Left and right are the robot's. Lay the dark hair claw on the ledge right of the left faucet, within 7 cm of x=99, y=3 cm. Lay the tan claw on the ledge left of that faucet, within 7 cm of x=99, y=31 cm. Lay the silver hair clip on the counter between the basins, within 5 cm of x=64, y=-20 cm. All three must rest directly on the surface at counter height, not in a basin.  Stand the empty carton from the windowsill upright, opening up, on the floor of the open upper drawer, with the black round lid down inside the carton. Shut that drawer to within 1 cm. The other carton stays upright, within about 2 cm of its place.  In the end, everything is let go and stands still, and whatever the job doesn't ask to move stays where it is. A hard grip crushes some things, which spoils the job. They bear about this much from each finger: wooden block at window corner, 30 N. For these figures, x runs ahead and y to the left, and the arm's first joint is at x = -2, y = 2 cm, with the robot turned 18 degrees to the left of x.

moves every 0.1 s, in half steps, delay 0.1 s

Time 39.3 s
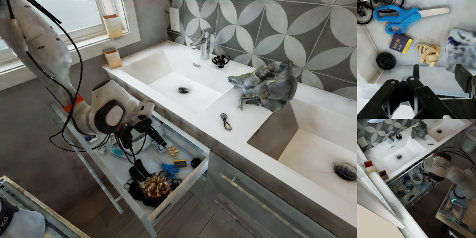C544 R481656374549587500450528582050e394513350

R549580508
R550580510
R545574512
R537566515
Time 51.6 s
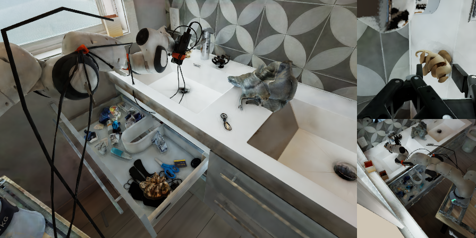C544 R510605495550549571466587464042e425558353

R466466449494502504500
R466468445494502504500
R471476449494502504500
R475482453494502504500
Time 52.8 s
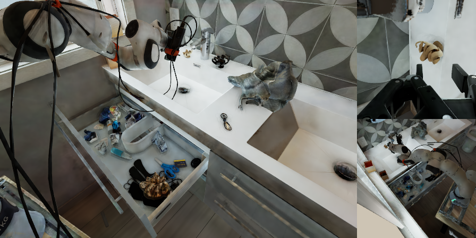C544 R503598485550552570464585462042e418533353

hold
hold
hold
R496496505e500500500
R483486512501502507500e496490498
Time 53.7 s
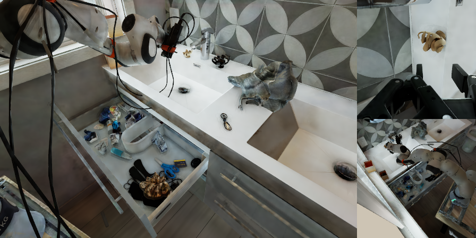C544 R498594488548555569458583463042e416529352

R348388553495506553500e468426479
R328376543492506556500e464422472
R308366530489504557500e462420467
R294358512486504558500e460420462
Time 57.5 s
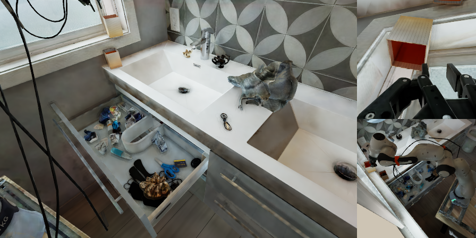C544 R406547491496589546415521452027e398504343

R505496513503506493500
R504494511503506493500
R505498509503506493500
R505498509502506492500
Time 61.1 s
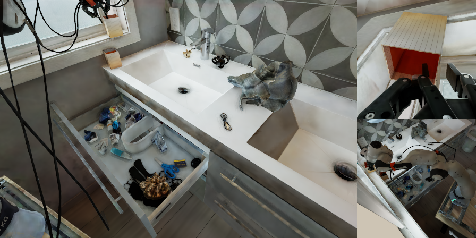C544 R407561501500588548415525454027e397516351

R501500498500500500479
R501500498500500500482
R501500498500500500492
hold
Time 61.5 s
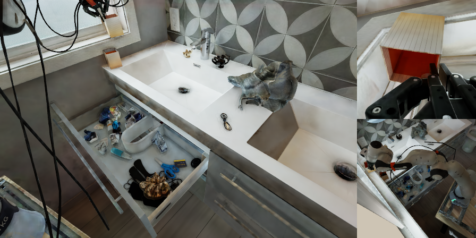C544 R407561501500588548415525454007e397516351

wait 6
R504500500502500496500
R509500504503500495500
R513496506503500493500
R516494508504500491500
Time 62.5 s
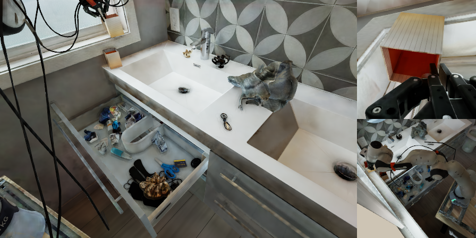C544 R407561501500588548415526454006e397516351

R512482508502500496500
R504470506
R503456497498498508500
R506450487496498514500
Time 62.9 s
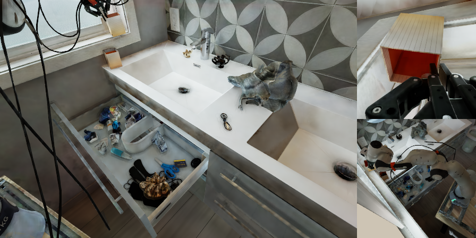C544 R409559501503588548415528454006e398516351

R508454484495498515500
R507462485496498518500
R500474491498496514500
R492482498500494513500
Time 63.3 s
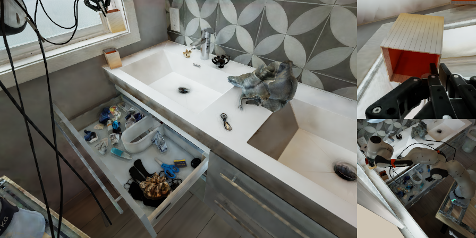C544 R412554498501589545414523455006e398516351

R486488502501494512500
R485490504502492510500
R487490505502492510500
R487490505503494508500
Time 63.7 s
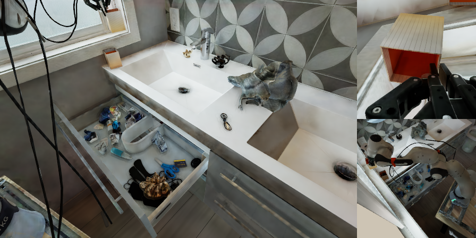C544 R412554497500590545413522456006e399516351

R493490506502494505500
R496494505503496503500
R497498505
R500502504
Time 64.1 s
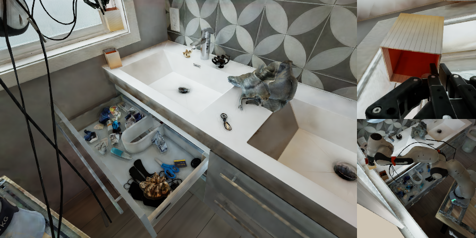C544 R411552497496589545414519453006e400516351

R500504504
R500502504
hold
hold
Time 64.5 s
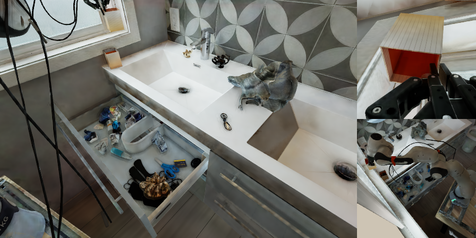C544 R411552497495589545414519453006e400517351

hold
hold
hold
hold
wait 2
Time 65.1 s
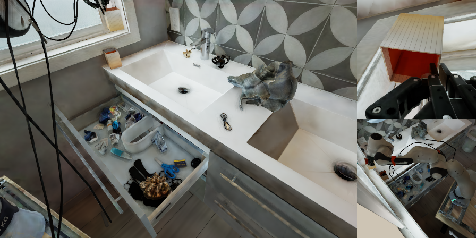C544 R411552498495589546414519453006e400517351

R504502486498506499500
R509502476498512499500
R523502445496530498500
R538500409495544497500
R556500361491566496500
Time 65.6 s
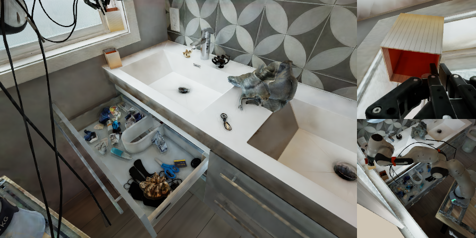C544 R412553498497588548411519459006e399513349

R569502318487580494500
R568520287485590493500
R562552266484594497500
R550596259483594499500
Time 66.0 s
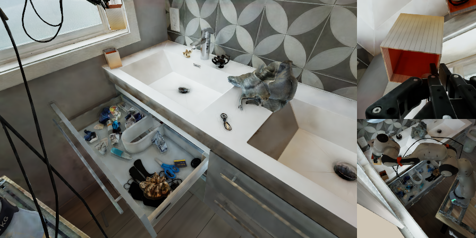C544 R421547483516587546402521495006e396497336

R542622263483592499500
R534624280488592497500
R527606294494592495500
R525594304496594494500
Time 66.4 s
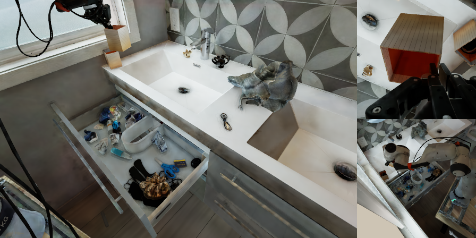C544 R428563455533591526410522538006e392485321

R524590306496598494500
R526586307496600494500
R528584312495600491500
R529582315495602491500
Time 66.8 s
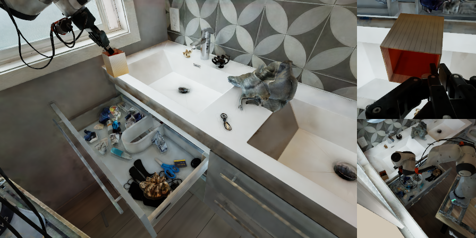C544 R431579431542591505438525575006e391482315

R528580317496602489500
R529580319494600489500
R526582320494600489500
R522582320495598491500
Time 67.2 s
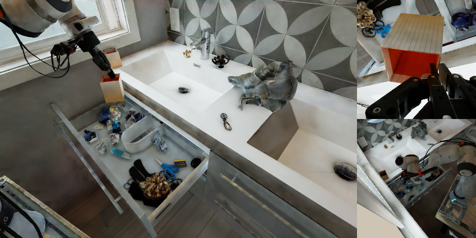C544 R435594407541589480483529594006e391481313

R518586323496596494500
R516590342496582494500
R513594358495570496500
R508602389497552497500
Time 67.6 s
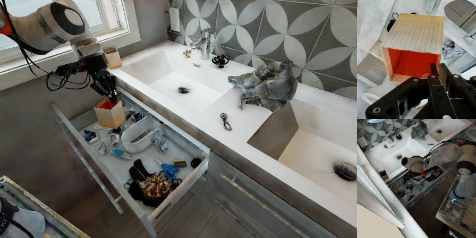C544 R438606386532587463522531592006e393481313

R503610413499538497500
R500618434501524498500
R498622448501516498500
R498622457501512498500
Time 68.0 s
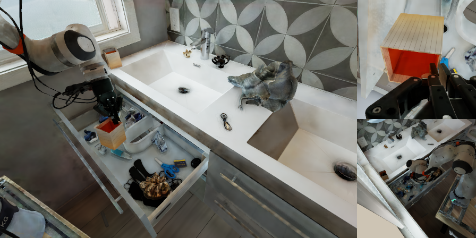C544 R439625372524587457541531586006e395484318

R501622461499508497500
R503608466499508497500
R505594469499506497500
R507568475499506497500
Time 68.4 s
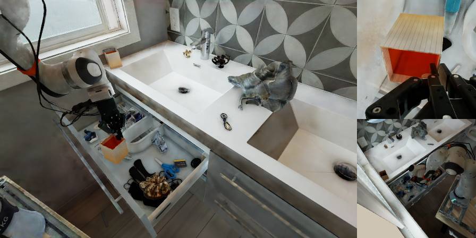C544 R438643368523587456542531585006e396490328

R508548477499506497500
R509524485499504497500
R510508489
R510498493
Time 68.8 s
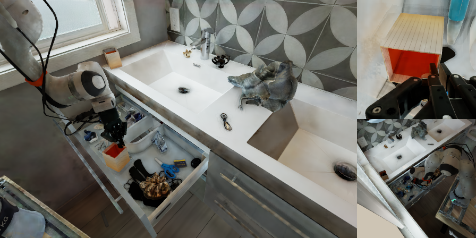C544 R438651366523587456543532585006e397495334

R510494493500504496500
R508494493500504496500
R509494491500504496500
R509494491
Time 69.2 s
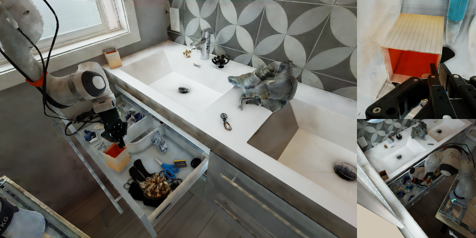C544 R438652366523587456543531584006e397495334

R506494492
R503496493
R501496494
R498496495
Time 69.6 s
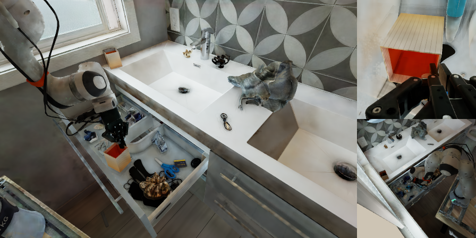C544 R439651366523587456545531584006e397495334

R498496495
R497496497
R497496497
R496496498
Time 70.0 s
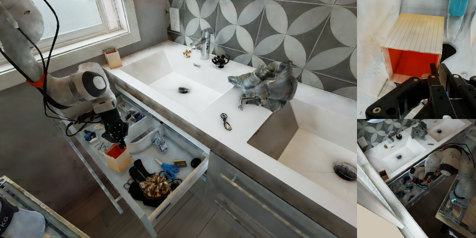C544 R439652365524586456545531584006e397495334

R498496499
R498496499
R498496499
hold
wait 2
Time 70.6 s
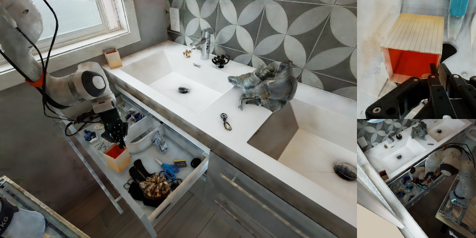C544 R439651365523587456545531584006e397495334

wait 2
R499514502
R497526503
R497538503499502502500
R496546505
R495550506
R495550511
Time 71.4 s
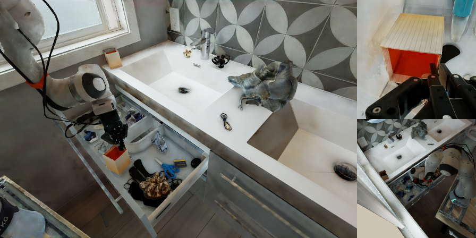C544 R439653363523586455545532583006e397496335

R495548515
R496546518
R498538519
R498530519
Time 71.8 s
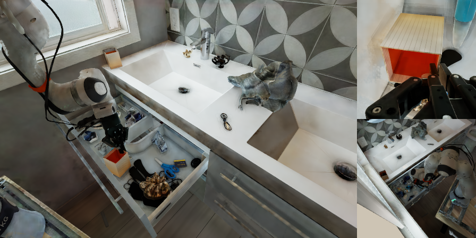C544 R439657363523586454545532583006e397498337

R497526516
R497522516
R497522516
R497522516
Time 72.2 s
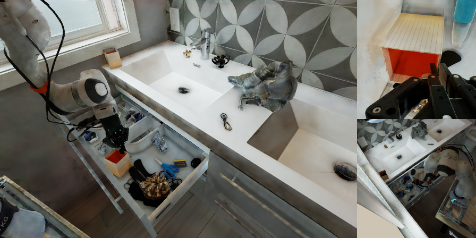C544 R439657363524586454545532583006e397499338

R496520514
R496516509
R497510505
R499506502
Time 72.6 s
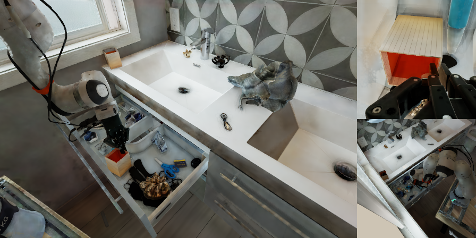C544 R438660365523586455545531584006e397501340

hold
hold
R501496498
R501496498
R501496498
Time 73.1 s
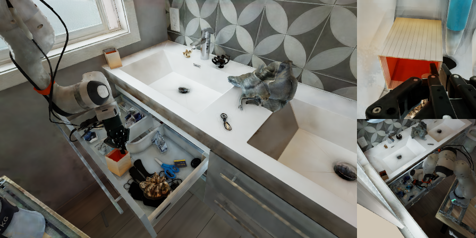C544 R438661365523586455546531583006e398501341

R498496499
R498496499
R498496499
R498496499
R500496500
R500496500500498500523
R501496498500498500523
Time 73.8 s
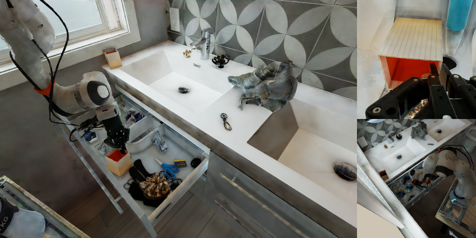C544 R438661365522587455546531583008e398501341

R499496497500498500520
R499496497500498500511
R500498496
R500498496
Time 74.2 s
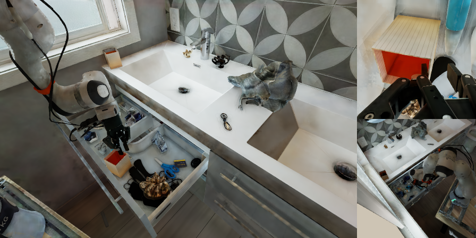C544 R438660366522587455545531584029e398501340

R500498496
hold
hold
hold
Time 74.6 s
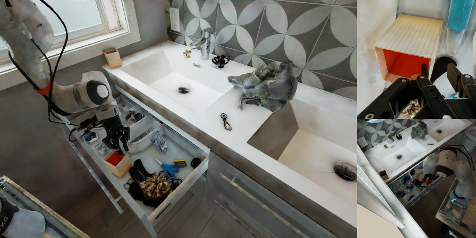C544 R438660365522587455545532584029e398501340

hold
hold
hold
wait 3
R504476502
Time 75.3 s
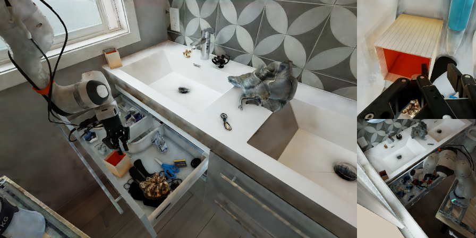C544 R438660365522587456545531584029e398500339

R504452502
R521426497510500507500
R539406487520498514500
R565402473534496527500
R581404463548494535500
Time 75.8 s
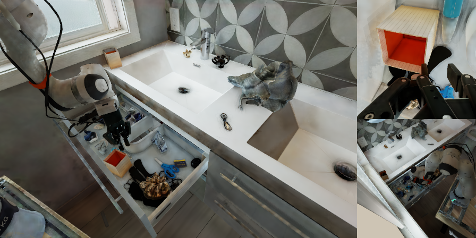C544 R441653366522589459543529586029e398496335

R591420456551492537500
R591434456549490532500
R604468467539480516494
R620496479529472498494
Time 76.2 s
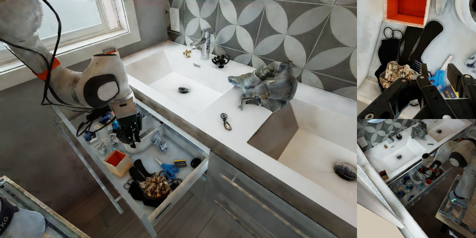C544 R458640360507599485534512593029e408485316

R637532491516464479488
R648562496508462468494
R656582497501460461489
R664594499496460456494
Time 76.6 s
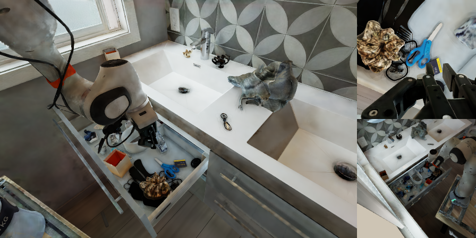C544 R478640357518598499517498599017e415488315

R658592501493462457490
R650588504491464458494
R631578508490468464490
R617568508490472469494
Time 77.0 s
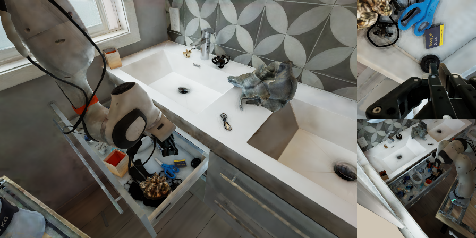C544 R498650355538593505498496600005e422501330

R593554508493478477500
R576542507493484481500
R552530507495490487500
R534522507495494491500
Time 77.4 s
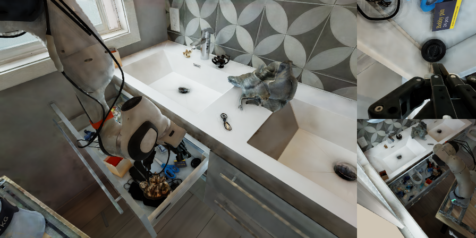C544 R510656356547588507488498599000e425513339

R523516506496496494500
R517512506
R516512503
R515512500
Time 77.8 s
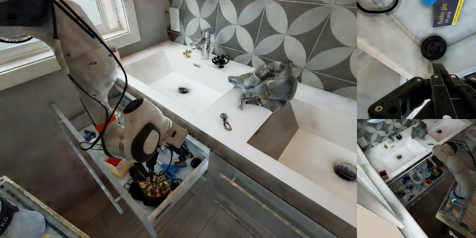C544 R512657356548587508486499599000e426516341

R513512501
R511510501
R506506501
hold
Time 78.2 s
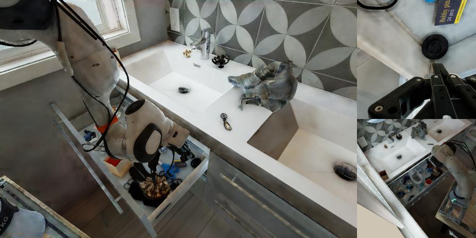C544 R513658356549587507485500599000e426518342

hold
hold
R498496499
hold
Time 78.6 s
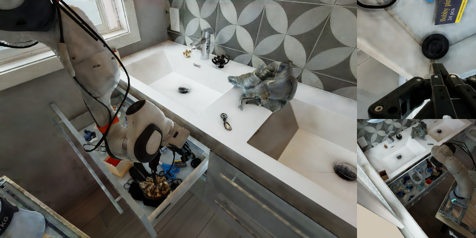C544 R514659357550586507485500599000e426519343

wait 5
R506516501
R516532503
R524548505
R531562505
R531564505
R528560506
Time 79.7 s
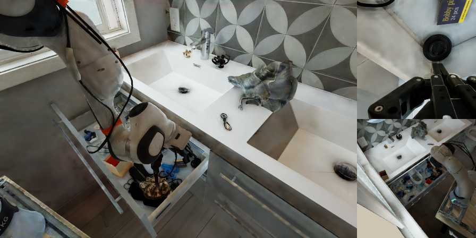C544 R516662357550586506485501599000e428522343

R525552507
R524548509
R517544510
R513542510
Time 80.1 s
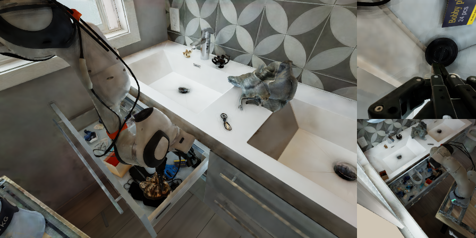C544 R519667357550586506485502599000e430527344

R506540511
R501538512
R497538512
R495536511
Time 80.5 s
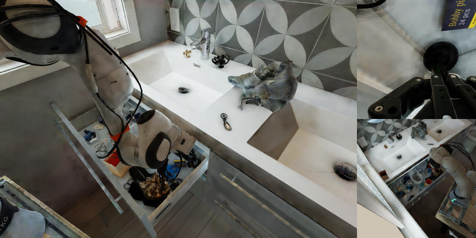C544 R519671358550586506485502599000e431530345

R496530509
R497526507
R497526505
R497524505
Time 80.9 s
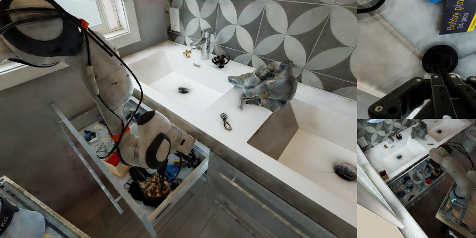C544 R519672358550586506485501599000e431531345

R497524505
R498524504
R490506502
R479490501
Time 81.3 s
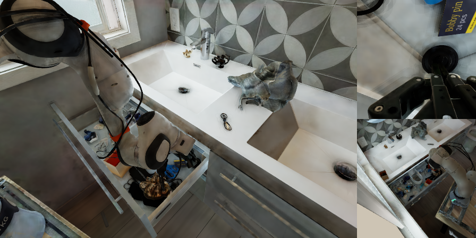C544 R519672359550586507485501599000e431532346

R464476501501500503536
R452464500501500503536
R448458498501500503540
R452454493501502503540
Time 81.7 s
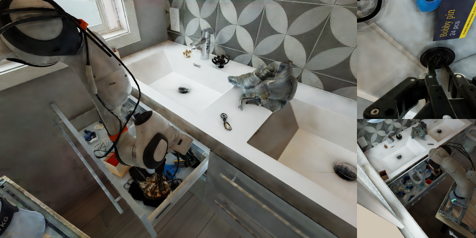C544 R516672360550586508485500599017e430531346

R467458489499502502533
R480466486499502502524
R487472485498502499515
R492478485498502499506
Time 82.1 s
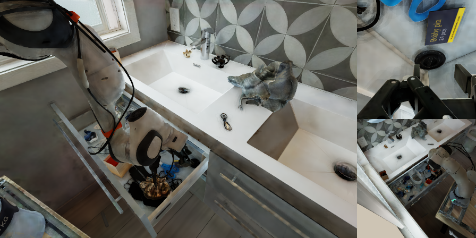C544 R512669361549587508485499599052e427527346

R491480487e493476492
R492480490
R490482493
R489488499
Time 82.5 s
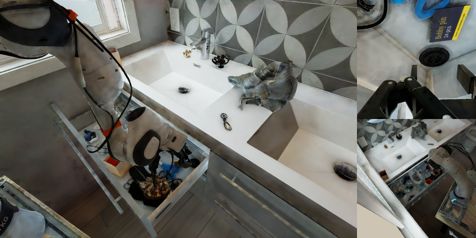C544 R512667359550586507486501599055e426526346

R491494500
R496500500
hold
R502504501
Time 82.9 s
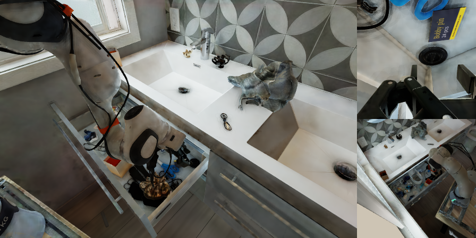C544 R510665359550586507486500599055e426524345

R504504500
R504504500
R505504498
R504504500
R504504500
